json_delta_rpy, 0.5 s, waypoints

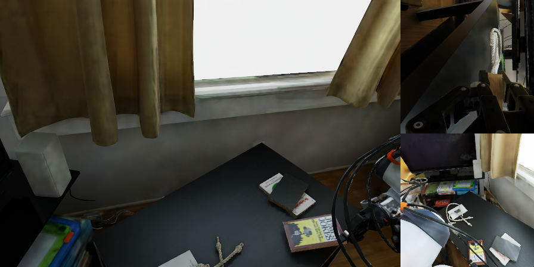R 297 -199 82, -9 93 -35, 11 36 93, 17. Camera 24 450 862, 73 -32 -60, -35 -93 6

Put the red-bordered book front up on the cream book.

{"arm": {"position": {"x": 130.3, "y": 16.2, "z": 32.4}, "rotation": {"roll": 0.9, "pitch": 0.1, "yaw": -26.7}, "grip": 0.00}}
